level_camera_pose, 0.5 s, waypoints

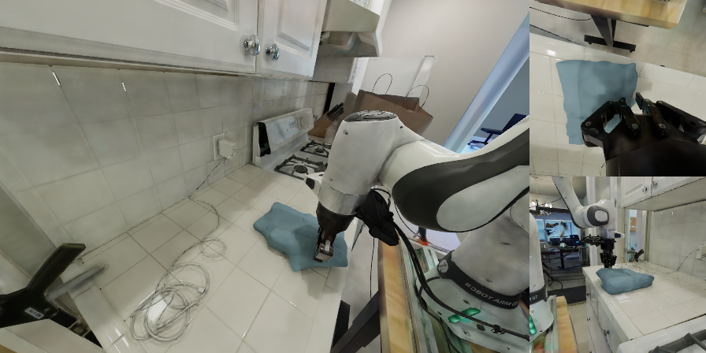R 170 384 282, -1 100 0, -34 0 -94, 31. Camera 455, 4 51 86, 100 -7 0
R543596320499600500466500406031

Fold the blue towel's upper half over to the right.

R542596321499600500466500406028
